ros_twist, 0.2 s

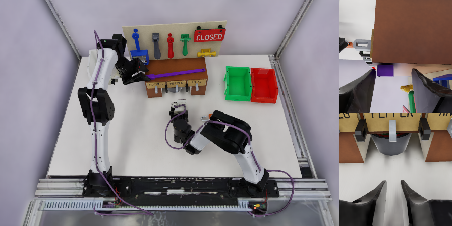R 365 3 68, 100 5 -5, 5 -100 -1, 22. L 487 151 156, 7 -45 -89, 98 19 -1, 51. Camera -166 14 957, 49 3 -87, 1 -100 -3

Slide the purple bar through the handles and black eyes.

right_twist: {linear: {x: -0.001, y: -0.001, z: -0.002}, angular: {x: 0.00, y: 0.00, z: 0.00}}
right_gripper: {position: 0.021}
left_twist: {linear: {x: -0.001, y: 0.003, z: -0.002}, angular: {x: 0.00, y: 0.00, z: 0.00}}
left_gripper: {position: 0.052}
